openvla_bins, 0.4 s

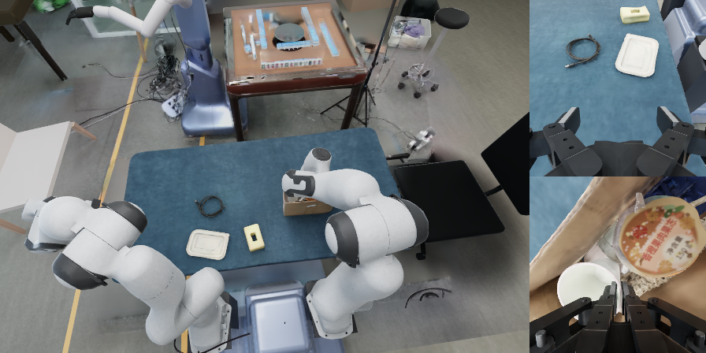R 162 79 1230, -13 49 86, 74 62 -25, 6. L -568 197 1103, 72 27 64, 13 85 -51, 85. Camera 1233, -3 -50 -86

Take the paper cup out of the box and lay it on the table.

128 128 127 128 128 128 17 128 128 128 128 128 128 255
